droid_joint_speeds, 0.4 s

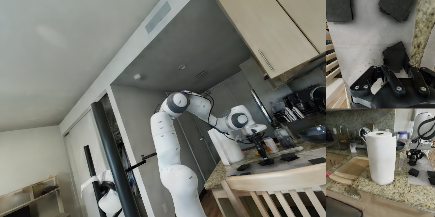R joints -4 7 4 -125 0 132 55, 550 1 20, -1 0 -100, 83 56 0, 43. Camera -203 -599 346, 41 89 22, 87 -31 -38

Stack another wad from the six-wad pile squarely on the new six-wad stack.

[0.00, -0.30, 0.02, -0.21, 0.03, -0.08, -0.06, 0.64]
